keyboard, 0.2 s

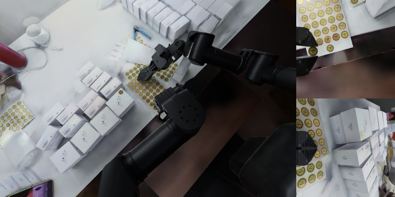R -41 740 264, -72 53 -45, -50 5 86, 0. L 92 683 95, 2 100 0, 52 -1 -85, 20. Camera 763, 0 98 21, 100 0 0

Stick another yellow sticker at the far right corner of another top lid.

R> f1 L> a24 r43 s2 q1 x5
